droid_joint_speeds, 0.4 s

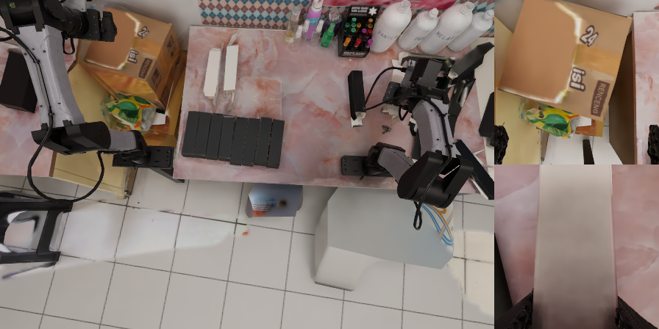R joints -12 58 34 -38 2 1, 236 -457 97, 45 -14 -88, -25 -97 3, 42. L joints 12 76 99 -84 5 11, 273 444 329, 50 2 -87, -1 -100 -2, 94. Camera -204 20 987, 19 1 -98, 5 -100 0

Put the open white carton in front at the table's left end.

[0.00, -0.02, -0.01, 0.01, 0.01, 0.00, 0.57, 0.00, 0.00, 0.00, 0.00, 0.00, 0.00, 0.00]
